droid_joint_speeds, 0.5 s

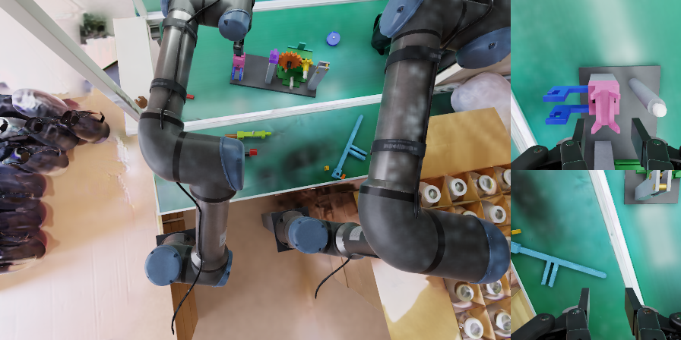R joints -110 -97 -75 -99 91 -93, 459 -546 378, 0 1 -100, 95 -31 0, 33. L joints -107 -135 -47 -89 90 270, 715 -130 187, 0 0 -100, 95 -32 0, 43. Camera 140 -14 994, 13 -11 -99, -18 -98 8

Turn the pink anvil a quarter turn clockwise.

[0.00, 0.00, 0.00, 0.00, 0.00, 0.00, 0.62, 0.00, -0.02, -0.21, 0.23, 0.00, 0.00, 0.52]
